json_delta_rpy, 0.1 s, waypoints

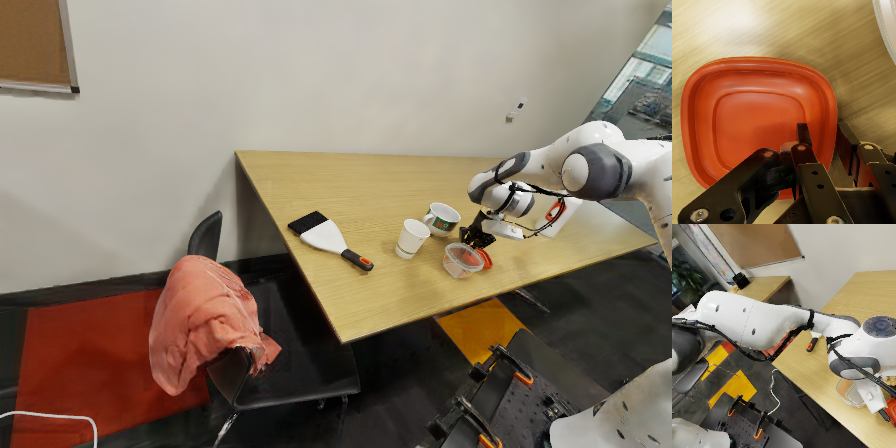R 446 -526 20, -1 2 -100, 72 69 0, 25. Camera 287 632 671, 43 -70 -57, -69 -66 28

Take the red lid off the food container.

{"arm": {"position": {"x": 3.1, "y": -5.2, "z": 1.8}, "rotation": {"roll": -0.8, "pitch": -0.4, "yaw": -0.6}, "grip": 0.17}}
